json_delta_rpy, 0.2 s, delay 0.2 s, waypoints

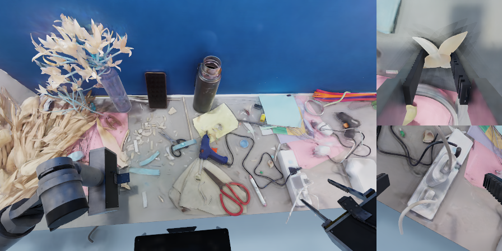R 309 -393 134, 57 1 -82, 49 -81 32, 92. L 380 207 15, 2 -8 -100, -99 -17 0, 24. Camera 306 22 622, 43 -8 -90, -7 -100 6

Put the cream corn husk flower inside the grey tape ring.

{"right": {"position": {"x": 0.0, "y": 0.1, "z": 0.1}}, "left": {"position": {"x": -0.8, "y": 1.4, "z": 15.8}, "rotation": {"roll": 0.0, "pitch": 0.0, "yaw": -0.1}, "grip": 0.00}}
